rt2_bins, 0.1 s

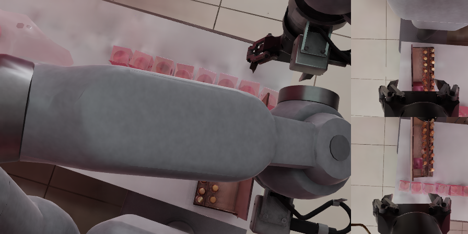R 415 -66 218, -5 -4 -100, -11 99 -4, 87. L 226 -68 216, 0 -2 -100, -9 100 -2, 87. Camera 146 36 850, 20 9 -98, 31 -95 -2

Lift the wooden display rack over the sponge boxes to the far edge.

0 128 129 128 128 128 128 1 128 126 128 128 129 128 0
